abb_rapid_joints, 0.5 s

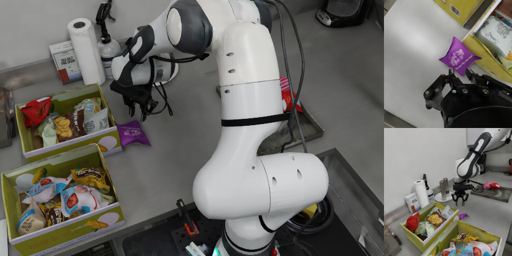R joints -14 45 18 -107 0 147 52, 608 90 100, -7 24 -97, 78 62 10, 40. Camera -301 267 1103, 59 -25 -76, -40 -92 -1
MoveAbsJ [-13.6,44.6,18.4,-107.4,-0.3,146.9,51.5], vmax, fine, tool0;
g_MoveTo 39.9;

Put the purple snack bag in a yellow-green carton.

MoveAbsJ [-8.9,40.4,17.2,-117.6,14.3,157.9,78.5], vmax, fine, tool0;
g_MoveTo 39.8;
